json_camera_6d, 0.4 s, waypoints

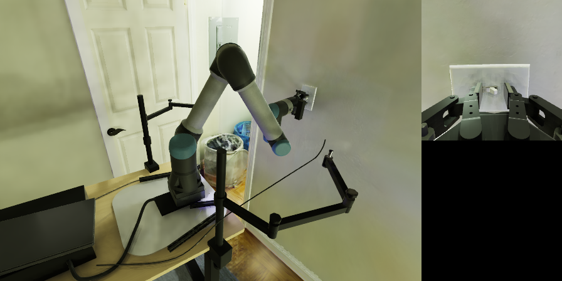R 491 -212 1148, 79 -31 53, 0 87 50, 32. Camera 687, 0 -87 -49
{"arm": {"position": [0.491, -0.212, 1.148], "rotation": [0.613, 0.394, -0.685, 0.001, 0.866, 0.499], "gripper": 0.032}}

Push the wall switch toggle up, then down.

{"arm": {"position": [0.491, -0.221, 1.145], "rotation": [0.613, 0.397, -0.683, -0.002, 0.865, 0.501], "gripper": 0.031}}
